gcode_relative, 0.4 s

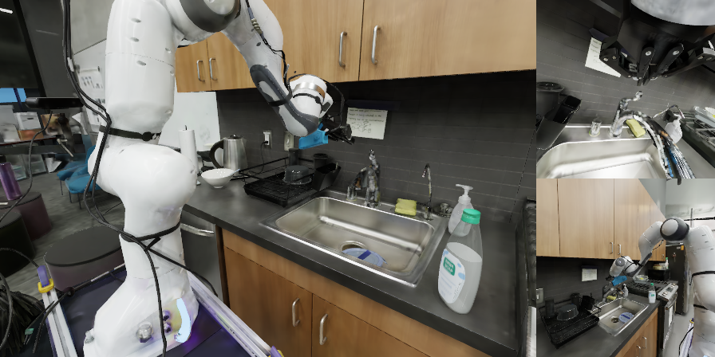R 729 -43 422, 76 -39 -52, -28 -92 29, 9. Camera -157 -500 597, 67 68 -31, 70 -71 -4

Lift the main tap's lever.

G91 G1 X3.1 Y-4.7 Z2.0 A-0.4 B-0.4 C0.0 S9.0
